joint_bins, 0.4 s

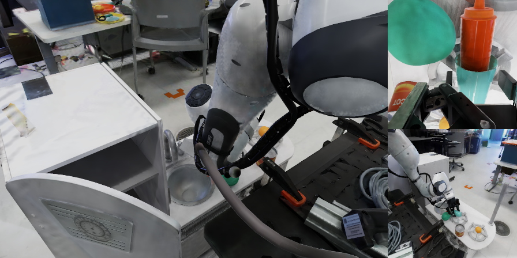R joints 41 85 -30 -88 17 163 91, 605 30 42, 14 -42 -90, 95 30 1, 63. Camera 124 463 685, 65 -41 -64, -54 -84 0

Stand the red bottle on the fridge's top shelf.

128 128 128 127 128 128 128 186
